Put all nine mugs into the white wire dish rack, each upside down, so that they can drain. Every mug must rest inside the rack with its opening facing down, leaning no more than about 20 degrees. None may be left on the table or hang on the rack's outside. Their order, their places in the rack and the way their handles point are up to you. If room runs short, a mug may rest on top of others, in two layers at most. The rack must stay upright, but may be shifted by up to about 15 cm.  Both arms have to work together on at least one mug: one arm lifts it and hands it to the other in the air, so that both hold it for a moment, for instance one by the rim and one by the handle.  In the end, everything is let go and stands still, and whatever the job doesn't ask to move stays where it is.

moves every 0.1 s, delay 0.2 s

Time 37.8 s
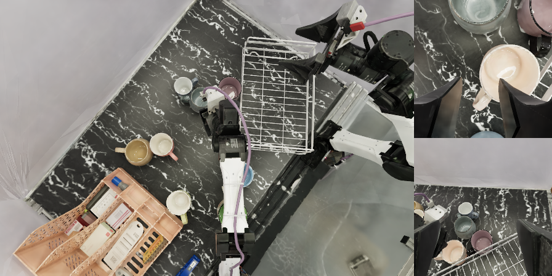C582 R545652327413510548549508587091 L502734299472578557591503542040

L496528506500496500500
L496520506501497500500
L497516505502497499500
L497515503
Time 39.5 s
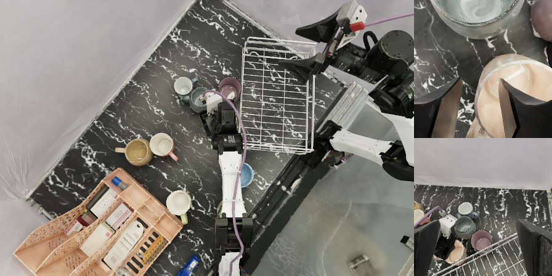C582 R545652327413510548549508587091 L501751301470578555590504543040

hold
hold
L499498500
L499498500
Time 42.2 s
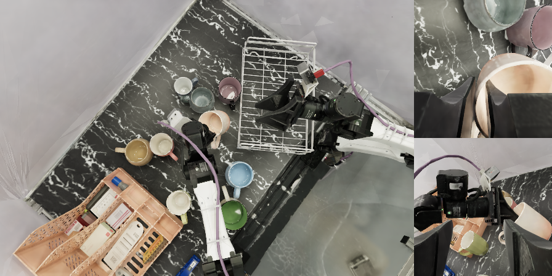C582 R530679293402490517506566575061 L493727291491573568565452559009

R497495471483491522500 L505430499528499478492
R495501467481489520500 L501423498530499477492
R497492479486494517500 L502426502527501484492
R492486483488495515500 L503424503529502484492
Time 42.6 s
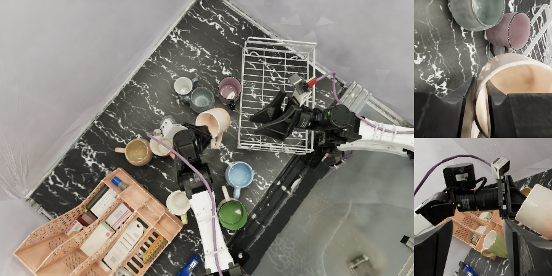C582 R528683284403480511491576565061 L493721289498566575551436557009

R485485484490496513500 L504425501529503483492
R481488486493497510500 L502427496530505480492
R481488487496498508500 L496425494531505479492
R490486497498500507500 L498422492532507479492
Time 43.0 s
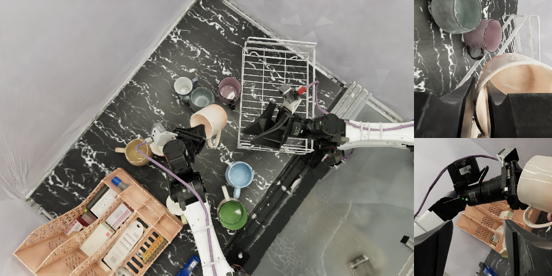C582 R523684277404473506481582555061 L490713289503555584535421550009

R498478500498501508500 L505422489532509479492
R503474501499501509500 L512429491528511486492
R503476501499501508500 L516435493524511493492
R503478500499500508500 L517437490523512494492
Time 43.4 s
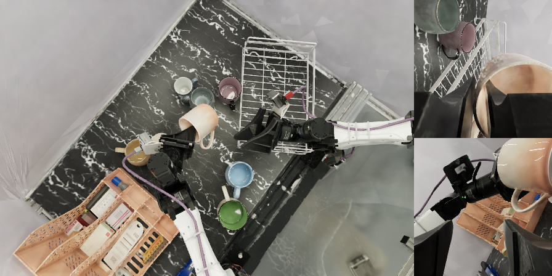C582 R519688275403475506481583553061 L485707287510540591514409538009

R503479500499500507500 L516440486522512493492
R503481500499500506500 L515442482521512491492
R502487500500500504500 L513445484519510495492
R501494499 L513445484519510496492
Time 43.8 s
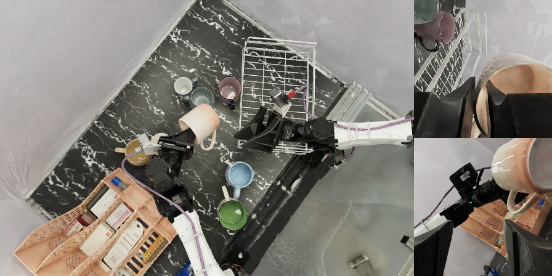C582 R519684275405471506478582552061 L487702286517530594505405529009

L514447484519510497492
L514448482519511496492
L512451482518510497492
L512451482517510497492
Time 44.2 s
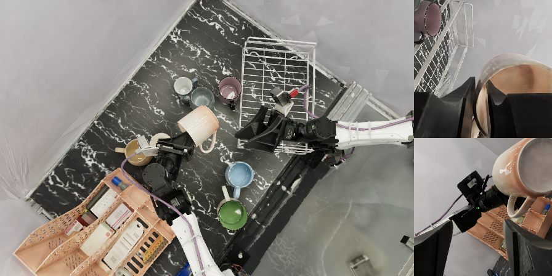C582 R519681275406468506476582552061 L487699284523522595496403524009

L512451482517510497492
L512453484516509499492
L511456485514508501492
L511459486513507503492
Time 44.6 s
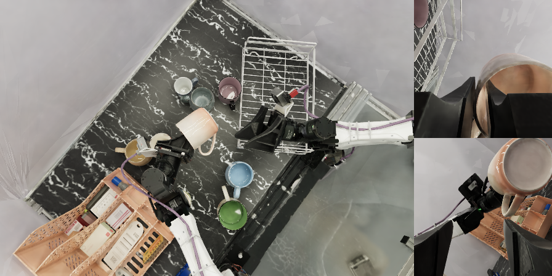C582 R519681275406468506476582552061 L487696283527515595488403519009

R500502500 L510462487512506504492
R500502500 L509464487512505505492
R500502500 L509465487511505506492
R500503500 L508468489510504506492
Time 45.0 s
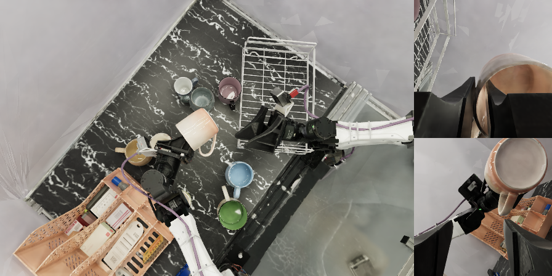C582 R519681275406467506475582552061 L488694282529512595486402517009

R499503500 L507476492508503504492
R499503500 L503487497505502503492
R499503500 L499498501
R499503500 L497505504
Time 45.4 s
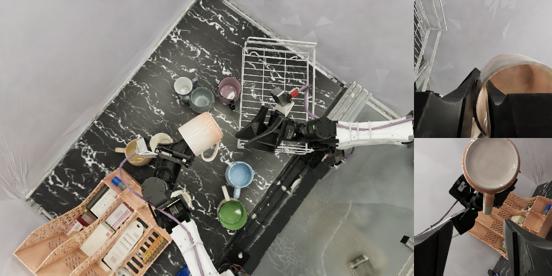C582 R520681275406467506475582552061 L491685279533504594491401508009

R499503500 L496506504
R499503500 L496506504
R499503500 L496505504
R499503500 L496505504
R499503500 L496505504
R499502500 L496505504
R499502500 L497504503
